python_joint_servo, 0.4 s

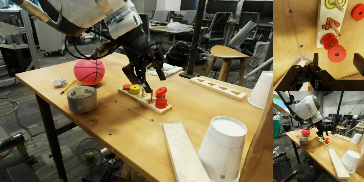R joints 7 6 -13 -138 -54 153 135, 545 -91 86, 27 -41 -87, 96 1 29, 62. Camera 148 -384 305, 65 61 -44, 69 -72 2
arm.servo_j([0.126, 0.109, -0.223, -2.406, -0.939, 2.672, 2.349])
arm.gripper.move(0.062)

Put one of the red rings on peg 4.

arm.servo_j([0.127, 0.166, -0.240, -2.370, -0.987, 2.694, 2.397])
